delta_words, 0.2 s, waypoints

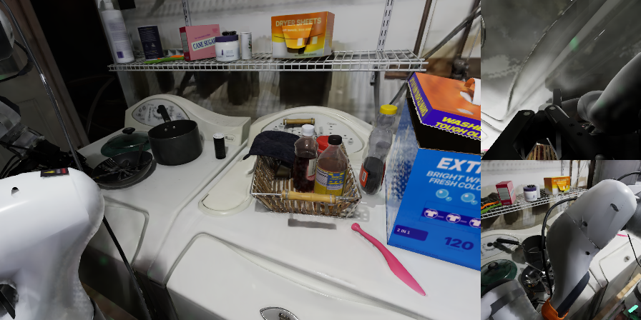R -554 433 684, 68 73 2, -3 -1 100, 55. Camera 452, -4 51 86, 100 7 0

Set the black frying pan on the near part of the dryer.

R left 5 up 49 away 2 tipaway 0 open 4
